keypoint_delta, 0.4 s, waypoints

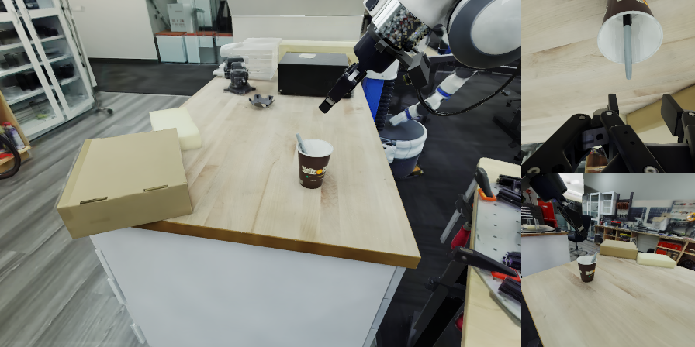R 148 218 590, -49 83 26, -48 0 -87, 46. Camera 439, -1 56 83, 100 1 0

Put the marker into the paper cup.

done
